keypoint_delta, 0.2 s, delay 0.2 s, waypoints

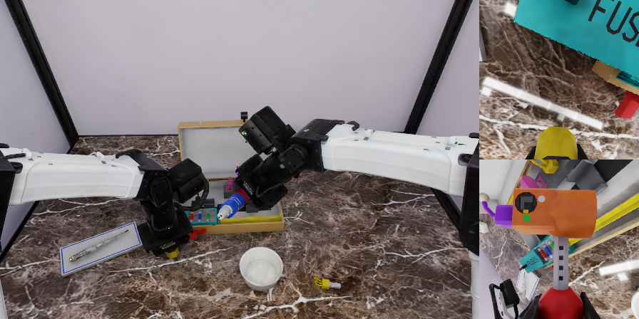R 3 518 491, -45 83 33, 63 55 -55, 30. L -159 622 421, 0 100 7, 88 -3 48, 30. Camera 663, -1 65 76, 100 1 0

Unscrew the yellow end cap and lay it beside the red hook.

R499501500509506494493493507 L495522495490502479509498490
